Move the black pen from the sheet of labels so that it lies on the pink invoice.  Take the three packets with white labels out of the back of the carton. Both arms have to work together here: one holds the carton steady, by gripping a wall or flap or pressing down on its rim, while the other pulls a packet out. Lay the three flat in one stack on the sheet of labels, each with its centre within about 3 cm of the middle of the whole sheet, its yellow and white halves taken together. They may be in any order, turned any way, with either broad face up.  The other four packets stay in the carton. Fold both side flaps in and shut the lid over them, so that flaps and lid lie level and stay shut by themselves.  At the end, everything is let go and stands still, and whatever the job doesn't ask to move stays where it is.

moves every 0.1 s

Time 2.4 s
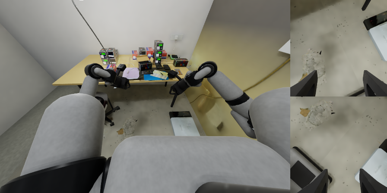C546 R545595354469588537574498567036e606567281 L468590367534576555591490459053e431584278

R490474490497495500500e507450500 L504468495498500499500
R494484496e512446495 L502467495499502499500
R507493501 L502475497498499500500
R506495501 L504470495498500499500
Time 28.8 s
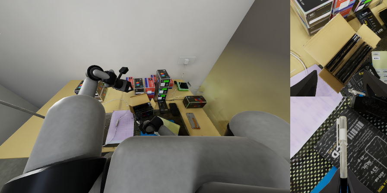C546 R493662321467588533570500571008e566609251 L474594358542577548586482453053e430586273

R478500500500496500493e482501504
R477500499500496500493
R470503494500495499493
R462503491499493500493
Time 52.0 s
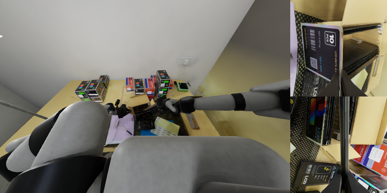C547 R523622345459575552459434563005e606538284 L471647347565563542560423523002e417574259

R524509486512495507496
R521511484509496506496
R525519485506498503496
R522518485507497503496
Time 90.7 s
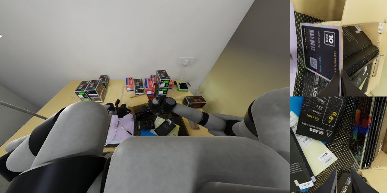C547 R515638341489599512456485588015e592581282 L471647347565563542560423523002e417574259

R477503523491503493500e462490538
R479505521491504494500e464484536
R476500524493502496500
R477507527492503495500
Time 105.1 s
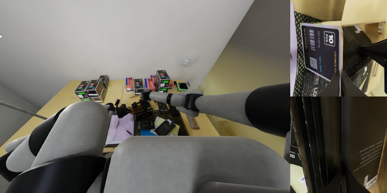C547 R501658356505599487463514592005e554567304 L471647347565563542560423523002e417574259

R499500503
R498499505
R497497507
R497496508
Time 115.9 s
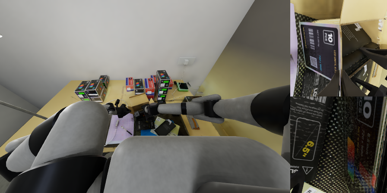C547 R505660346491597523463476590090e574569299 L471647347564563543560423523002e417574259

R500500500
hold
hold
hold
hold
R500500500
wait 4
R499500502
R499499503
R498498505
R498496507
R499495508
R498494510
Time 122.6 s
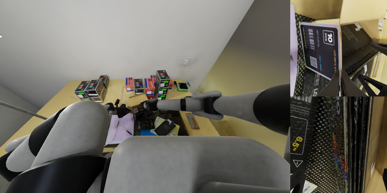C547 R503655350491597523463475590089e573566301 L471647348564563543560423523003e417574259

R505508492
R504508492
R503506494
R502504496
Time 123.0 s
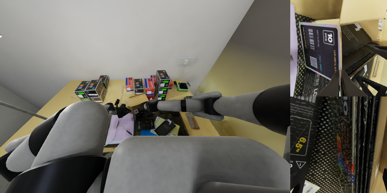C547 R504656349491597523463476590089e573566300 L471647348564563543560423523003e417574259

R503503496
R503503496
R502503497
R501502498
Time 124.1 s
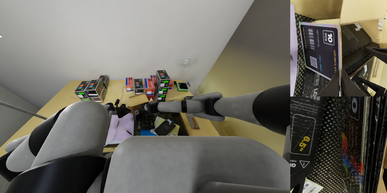C547 R505657348492597523464476590089e574567300 L471647348564563543560423523003e417574259

R501502495
R500503497
R499504500
R498504500
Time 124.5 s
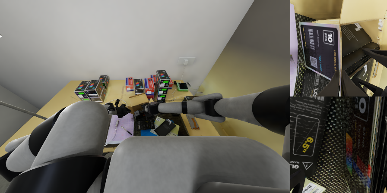C547 R505658347492597523464475590089e574567299 L471647348564563543560423523003e417574259

R499505500
R499505500
R499504500
R498503500
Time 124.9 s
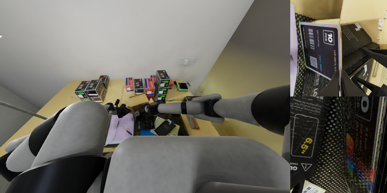C547 R506660347492597524464475590089e574568299 L471647348564563543560423523003e417574259

R498503500
R498502499
R498501499
R498501499
R498501499
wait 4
R498499500
R497498502
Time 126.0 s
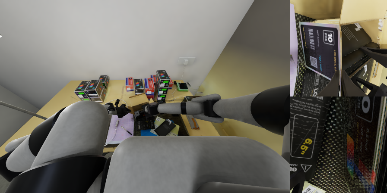C547 R506660347492597523464475590090e574568299 L471647348564563543560423523003e417574259

R497497503
R496496505
R496495506
R495494507
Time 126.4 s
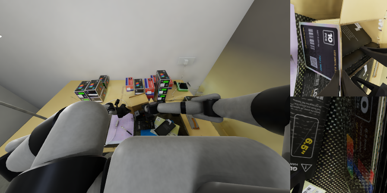C547 R505660347493597522464477590090e573568300 L471647348564563543560423523003e417574259

R496494507
R496495506
R496495506
R496495506
R496495506
R496495506
R496495506
R496495506
R495494507
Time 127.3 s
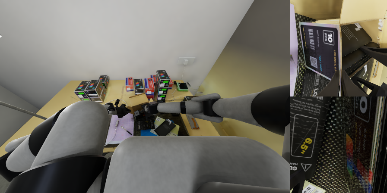C547 R505660348493597521464478590089e573568300 L471647348564563543560423523003e417574259

R495493509
R494492511
R494491512
R494492512
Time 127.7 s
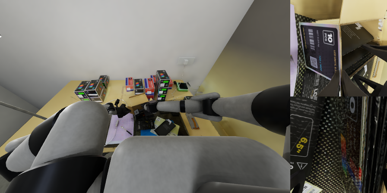C547 R505659349493597521464478590089e572567300 L471647348564563543560423523003e417574259

R495493510
R497496506
R498498503
R499498503
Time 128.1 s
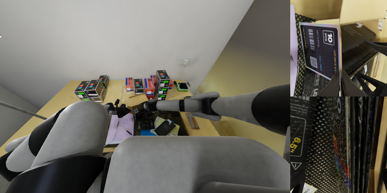C547 R504657351492597522464476590089e571567301 L471647348564563543560423523003e417574259

R498498503
R498498503
R499498503
R499498503
R498498502
R498497505
R497496507
R496495509
R497496508
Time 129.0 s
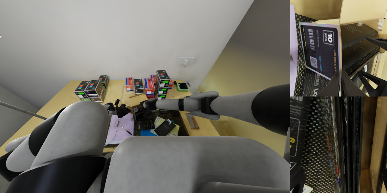C547 R503656353492597523464476590089e570566301 L471647348564563543560423523003e417574259

R497497508
R497497508
R497498508
R497498508
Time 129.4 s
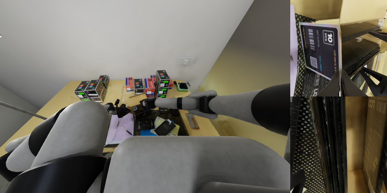C547 R501655356492597523464475590089e569566302 L471647348564563543560423523003e417574259

R499499504
hold
hold
hold
hold
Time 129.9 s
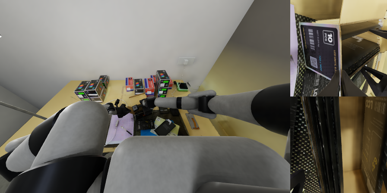C547 R501655357492597523464476590089e568566302 L471647348564563543560423523003e417574259

R499499503
R498499505
R498500506
R498500506
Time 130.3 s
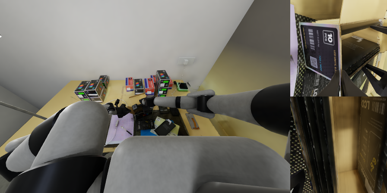C547 R500655359492597523464476590089e567566303 L471647348564563543560423523003e417574259

R500500503
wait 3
R499499500
R499498500
R499498501
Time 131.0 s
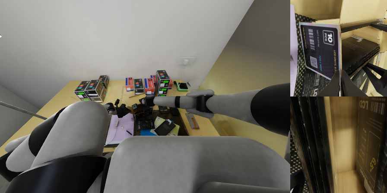C547 R500655360492597523464476590089e566566303 L471647348564563543560423523003e417574259

R499498501
R500498501
R500497502
R500496502
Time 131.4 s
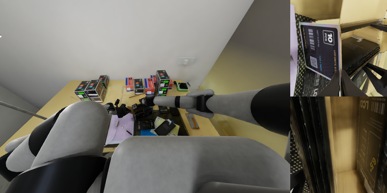C547 R500655360492597522464476590089e566566303 L471647348564563543560423523003e417574259

R500496502
R499495502
R499494502
R499494502
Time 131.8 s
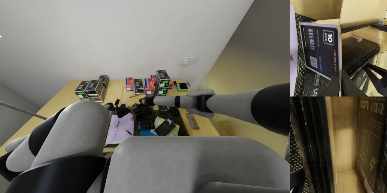C547 R500654360492597522463477590089e566565303 L471647348564563543560423523003e417574259

R498495502
R500496502
R500496502
R500496502
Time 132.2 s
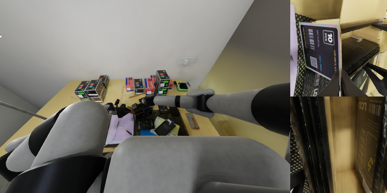C547 R499654360492597522463476590089e566565303 L471647348564563543560423523003e417574259

R500497502
hold
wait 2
R500493500
R501487499
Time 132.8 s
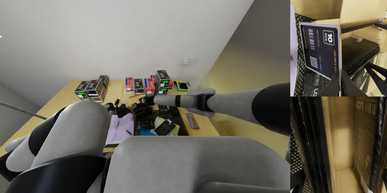C547 R499653360492597523464476590089e567565303 L471647348564563543560423523003e417574259

R501483499
R502484498
R499492504501499501470
R496499512503498502470
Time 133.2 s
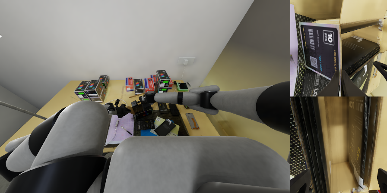C547 R499646360491597524463475590076e569561304 L471647348564563543560423523003e417574259

R494502516505497502462
R492501517505498502480
R488501515505497503470
R490501514505497503480
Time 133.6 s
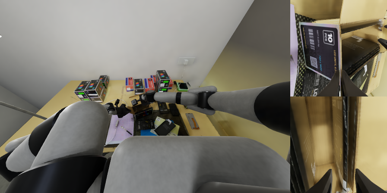C547 R497647368487595530461468586020e566562304 L471647348564563543560423523003e417574259

R494502508503498502491
R496505503
R497507501
R497507500
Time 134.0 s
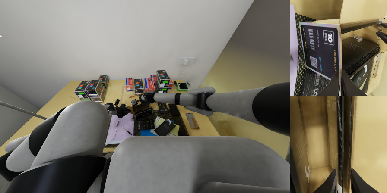C547 R497649369486594531461466586015e565564304 L471647348564563543560423523003e417574259

R498507500
R497507500
R498508499
R498506499
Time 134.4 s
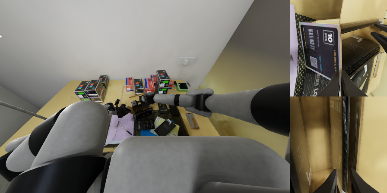C547 R497651368486594531461466586015e565565304 L471647348564563543560423523003e417574259

R498503500
R497500501
R497500501
R497500501
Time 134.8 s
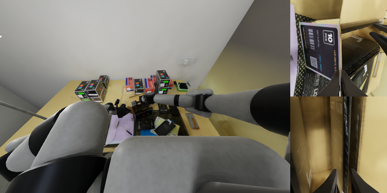C547 R497652368486594531461466585015e565565303 L471647348564563543560423523003e417574259

hold
hold
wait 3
R500501502
R499501503500501500500
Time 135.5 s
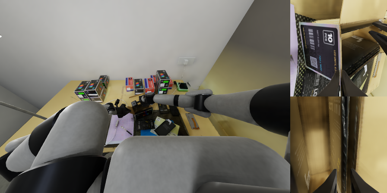C547 R496652369486594531461465585015e564566303 L471647348564563543560423523003e417574259

R499502502
R499502500
hold
hold
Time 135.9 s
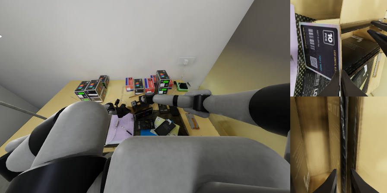C547 R496653369486594532461465586015e563566303 L471647348564563543560423523003e417574259

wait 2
R501500500
R501501500
R501503500
R501504499
R499503499
R498502499
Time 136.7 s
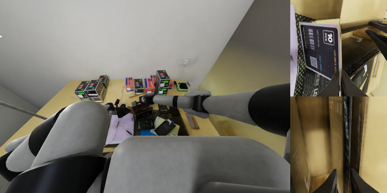C547 R496654369486594532462466586015e563567303 L471647348564563543560423523003e417574259

R499504498
R500506497
R500507496494500497500
R500507496488500495500
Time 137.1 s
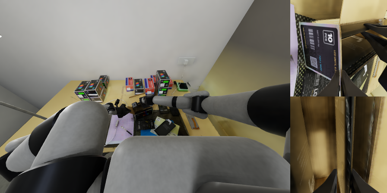C547 R498658368489596526461471588015e561568303 L471647348564563543560423523003e417574259

R497503497489499496500
R496497500496499498485
R497497499499499499485
hold
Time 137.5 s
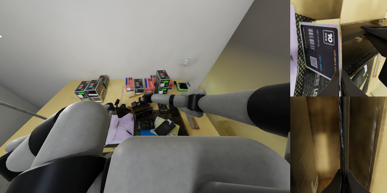C547 R497658368491598520460478589005e558567304 L471647348564563543560423523003e417574259

hold
hold
hold
hold
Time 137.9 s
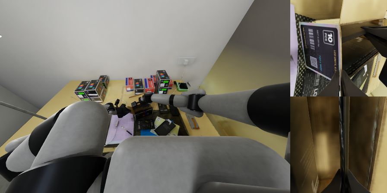C547 R497658368491598520460478589005e558566304 L471647348564563543560423523003e417574259

hold
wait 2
R500489498 L500499500500500500490
R502479496
R502468497501500502496
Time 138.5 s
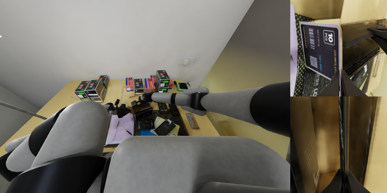C547 R497652367492597521459478589005e561564305 L471647348564563543560423523002e417573259

R502464496502499503496
R502470496 Le498491504
R502470496502499502496 Le497490505
R502467495503499502496 L500501498
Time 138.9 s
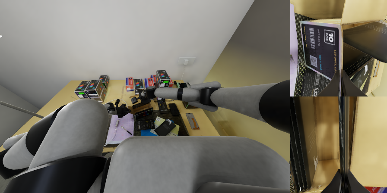C547 R498639366489596524459474587005e568557305 L471647347564564543561424523002e416572260

R502463495504498503496
R501475498502499502496
R506478496502499502496
R511473493503500503496
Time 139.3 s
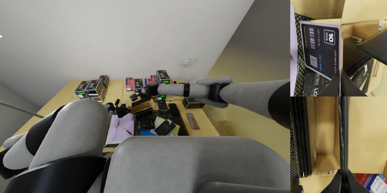C547 R497630363485595526457470585005e573552305 L471647347564564543560424523002e416572260

R512472495504500503496 Le498491505
R521480494508498505496 Le498491505
R529487487512496508496
R528497488508498505496
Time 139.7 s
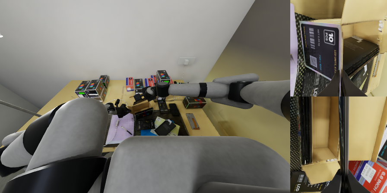C547 R504620358476590536456456578005e588546299 L471647347565563543560423523002e416570261

R530503490507499504496
R528501487510496507496
R530504482508496507496
R536508484508498506496 L503494500499499500540
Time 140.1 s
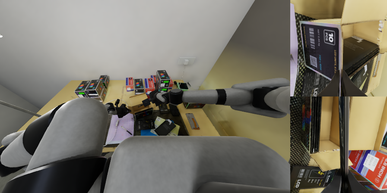C547 R514620353466582546456443570005e600545290 L471647347564564543560424524007e416569261

R533504483511496507496 L506488501499497500540e496486503
R529505482509496506496 L507484504501497500533e495484503
R530510482508497506496 L507482508502498501513
R528510482509496507496 L508484509
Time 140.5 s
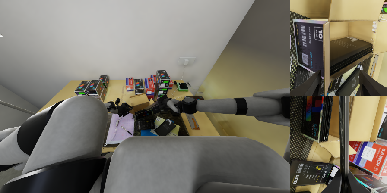C547 R525622346455571554458430557005e609543280 L473642348562564545560424526044e415566262

R526513480507497506496 L511486506
R525517480506499504496 L513491506
R524519481506499504496 L516493508500500501500
R523522479504498504496 L519493509e506497513
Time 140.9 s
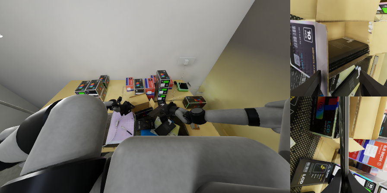C547 R533628339448562558461422548005e613543274 L478641349561566544561426527044e416566264

R523524479504498503496 L519496509500500500500e506496514
R521524479505498503496 L515497512501500501500
R520526477504498503496e507517485 L513499513
R513518484e506514486 L511500507
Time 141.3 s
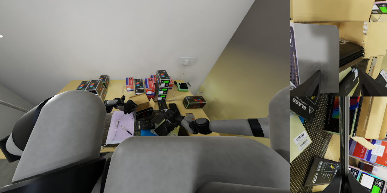C547 R540637332443556560462417542005e615547270 L483640352561566544561426527044e418567268

R515518484502500503496 L509505504500500502500e505497510
R516519483505499504496 L508508505500500503500e507496513
R521526480505499503496 L509506508500500503500
R512517485502499502496 L507501509
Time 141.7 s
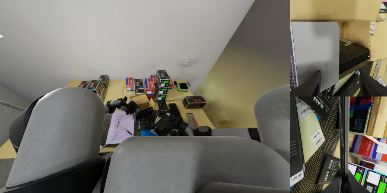C547 R546645325440551562465414537005e616555265 L486644353559569543563428529044e420567272

R511519485501499502496 L506502505
R512521486503499503496 L503506503e504495508
R514527479501500503496 L503507502500500502500e504493510
R505524471497499502496 L502501504
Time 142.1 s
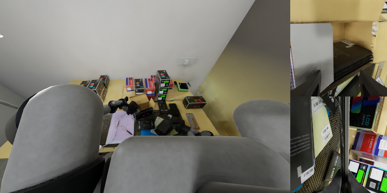C547 R551653322439546564466411532005e618564255 L487646353557570543565429528044e422566274

R500519480497499501496 L501499505
R499511497 L502500502
R502510504 L502500501
R500510500e497515489 Le502491506
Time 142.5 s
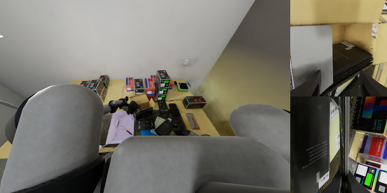C547 R551658320438547563466412533005e617568253 L487646354557570543565430528044e422566274

R499509497e497514488 Le502490507
R499509495
R497506495 L501499502
R500505500
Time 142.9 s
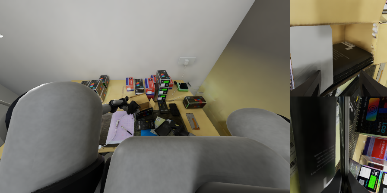C547 R550661319437547562467412533005e616573250 L487646354557571543566430528044e422563276

R502506501e497510490
R501506500e497511488 Le501493505
R499505495499500501540 Le501493505
R496502494499500502540
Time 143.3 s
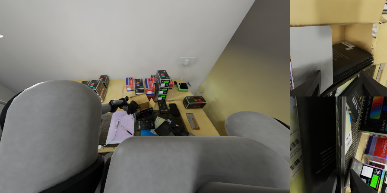C547 R551663319438547563467412533024e615576247 L487646354557571543566430528044e422562277

R499499499500500501540
R500499500500500500521
R500499500500500500508
hold
